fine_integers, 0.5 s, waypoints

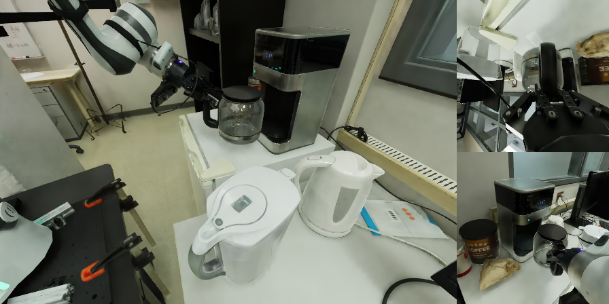R 564 147 181, 59 -62 -52, 72 69 -1, 30. Camera 294 -375 414, 41 68 -61, 85 -53 -2
56368,14692,18113,8420,19897,-4781,2977

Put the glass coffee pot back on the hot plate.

66986,13082,17710,8216,19330,-5012,40
